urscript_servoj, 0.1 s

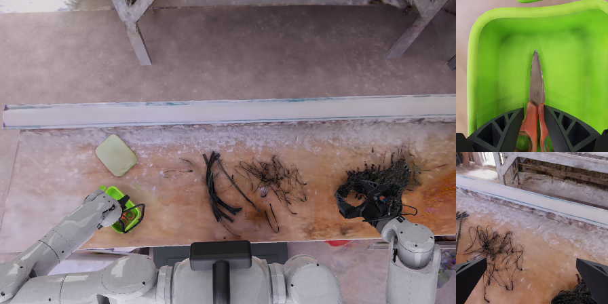R joints 11 57 -5 -129 56 33 48, 255 -410 281, 74 31 -59, 38 -92 1, 89. L joints 42 4 -4 -122 -148 1 56, 247 393 24, 10 13 -99, 74 -67 -1, 30. Camera 42 -8 1271, 33 -2 -94, -3 -100 1
servoj([0.1849, 0.9872, -0.0940, -2.2600, 0.9701, 0.5681, 0.8421]) # right
rq_move(2) # right
servoj([0.7355, 0.0620, -0.0728, -2.1295, -2.5803, 0.0173, 0.9824]) # left
rq_move(169) # left

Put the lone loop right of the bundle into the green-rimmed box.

servoj([0.6883, 0.0995, -0.1286, -2.2136, -2.6163, 0.0398, 1.0625]) # left
rq_move(172) # left
